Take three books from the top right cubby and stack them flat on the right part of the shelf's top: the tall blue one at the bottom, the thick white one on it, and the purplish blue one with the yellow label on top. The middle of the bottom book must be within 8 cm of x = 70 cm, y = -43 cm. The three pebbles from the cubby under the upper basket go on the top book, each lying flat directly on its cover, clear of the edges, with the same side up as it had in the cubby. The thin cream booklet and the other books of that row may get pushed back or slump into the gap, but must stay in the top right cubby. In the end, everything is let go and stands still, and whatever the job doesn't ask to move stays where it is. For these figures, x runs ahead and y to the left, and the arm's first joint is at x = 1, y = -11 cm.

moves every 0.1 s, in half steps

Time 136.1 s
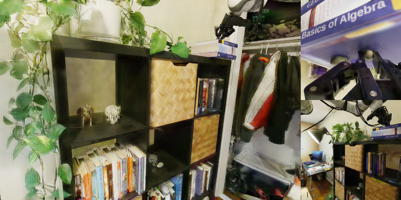C511 R612448514491574566401499489021e647430358

R496506517
R498504514
R501502510
R503502508
R503502506
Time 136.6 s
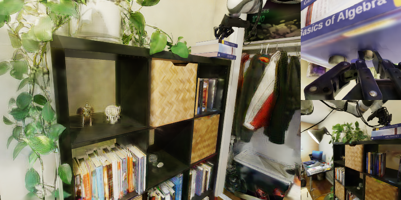C511 R612449516491573568401499489021e646430359

R503502506
R503502504
R503502504
R502502502500500498514
R500502502500500498514
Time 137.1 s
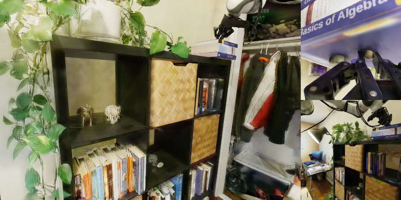C511 R612449516492573568401499490021e646431359

R500502502500500498514
R500502500500500500513
hold
hold
R503474491500500500506
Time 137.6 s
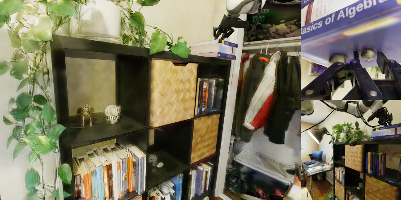C511 R612449517493573568401500490036e646431359

R502448486500500500506
R502440457500500500505
R500436431
R497452426
R496464406
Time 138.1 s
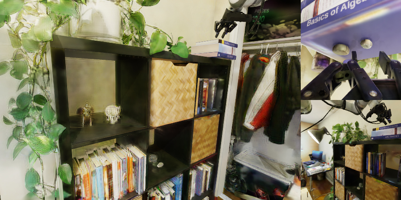C511 R613441512494572569400501491041e648430356

R496480391
R496490379
R494496394496496503500
R493502388496494503500
R491508384496494503500
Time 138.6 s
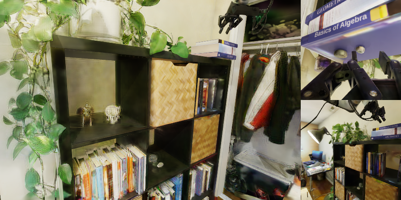C511 R612439497494573568400501491041e655429345

R489514382496494503500
R484526379496492501500
R480538380496492501500
R480542392496492501500
R475556403494490499500
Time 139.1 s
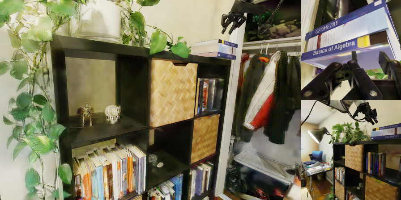C511 R609444483493574566401501488041e662430335

R471566411494488499500
R468572418494488499500
R464576424494488499500
R461578431496488499500
R458578437496486499500
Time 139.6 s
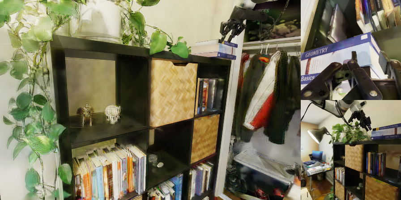C511 R604458472491579561402502483041e666431329

R468556450498488500500
R466556450498488500500
R466558450500488502500
R461568445498488500500
R469552452500490502500
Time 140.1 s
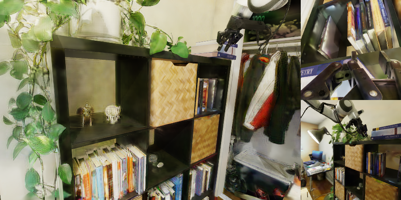C511 R598471466489582557403503477041e668432328

R466554450500488502500
R466556450500488502500
R462566447498488500500
R469552454498490500500
R467554452498490502500
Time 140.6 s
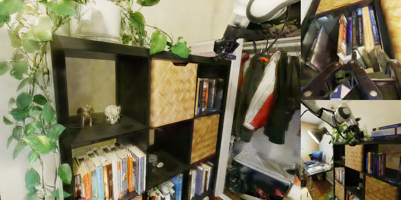C511 R593484460488584553404503472041e669432328

R465556453498488502500
R462566449498488502500
R469552456500490502500
R469554454498490502508
R467558454498488500508
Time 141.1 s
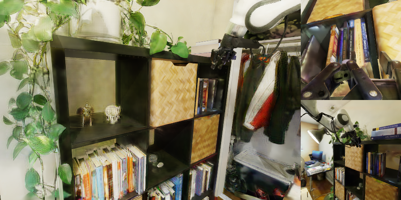C511 R587497453486586548406503466049e670432329

R460566451498488500505
R466552461498490502500
R466556461498490502500
R464560461498490500500
R459570458496488501500
